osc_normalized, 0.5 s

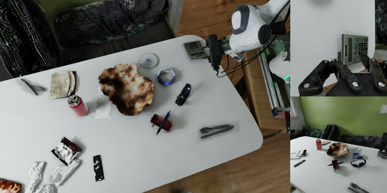R 402 -68 83, 39 -41 -83, 23 -83 52, 50. Camera 674 623 881, 3 -46 -89, -100 -7 0

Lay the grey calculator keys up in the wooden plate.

[-0.005, -0.002, 0.002, 0.000, 0.000, 0.000, -0.13]
